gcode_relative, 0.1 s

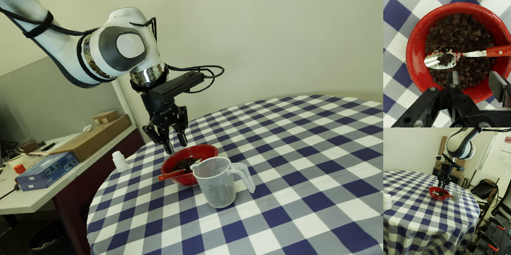R 564 6 100, -1 -2 -100, -97 24 0, 44. Camera 119 -386 329, 77 56 -31, 47 -82 -32

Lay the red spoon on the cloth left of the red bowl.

G91 G1 X-4.4 Y-0.9 Z2.1 A-0.1 B-0.1 C-3.9 S44.1
